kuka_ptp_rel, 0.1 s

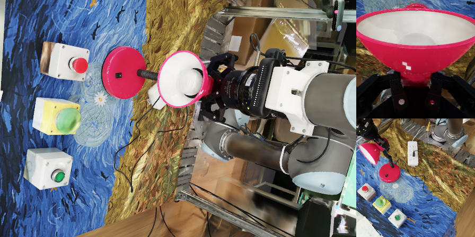R joints -19 -67 52 -53 -92 -14, 507 -84 261, -37 7 -93, -6 -100 -6, 51. Camera 1089 -106 623, -81 15 -56, -58 -19 79

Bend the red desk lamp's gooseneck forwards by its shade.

PTP_REL {A1 -0.01, A2 -0.22, A3 1.06, A4 -0.96, A5 0.04, A6 0.12}
GRIP(11.6)
